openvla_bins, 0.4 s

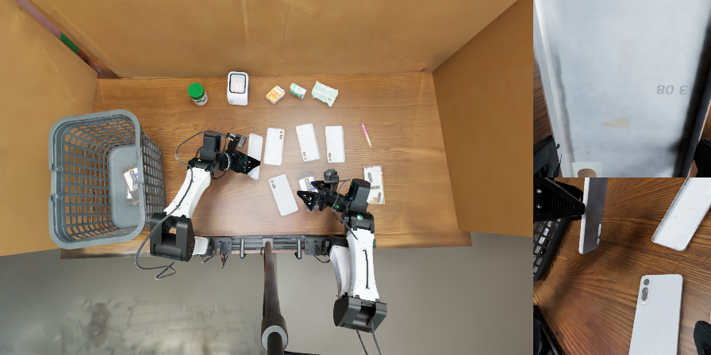R 150 40 848, -77 -36 52, 63 -34 70, 94. L -61 -69 905, 78 -9 62, 61 33 -72, 81. Camera 1019, 0 -15 -99

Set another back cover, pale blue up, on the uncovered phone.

107 121 104 142 91 113 254 142 159 99 142 177 138 205
